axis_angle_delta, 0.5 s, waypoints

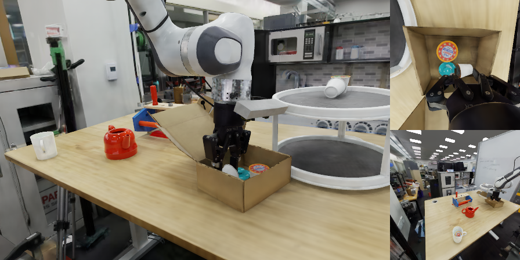R 506 -181 42, -14 4 -99, -94 30 14, 52. Camera 4 -434 326, 79 53 -30, 53 -84 -8

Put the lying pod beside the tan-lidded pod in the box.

position: 3.0 -2.0 14.0; rotation: -0.21 -0.28 -0.94 8.4; gripper: 5.2
